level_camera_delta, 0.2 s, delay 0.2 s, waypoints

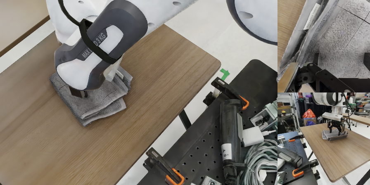R -132 764 445, 0 100 -1, -31 -1 -95, 79. Camera 781, 0 88 48, 100 0 0

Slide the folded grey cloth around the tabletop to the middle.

R491500503501502500499
